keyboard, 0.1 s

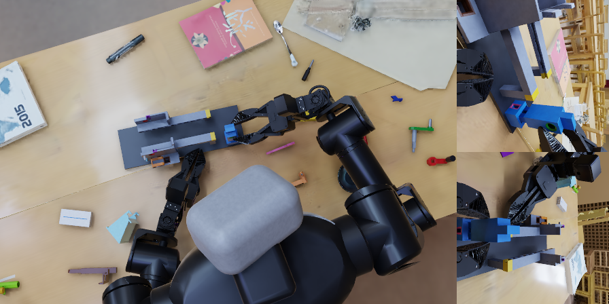R 19 1318 271, -85 50 -18, -21 0 98, 34. L -84 1384 224, 30 41 86, 94 0 -33, 2. Camera 1403, 0 99 16, 100 0 0

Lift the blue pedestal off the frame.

R> r4 x34 L> x1
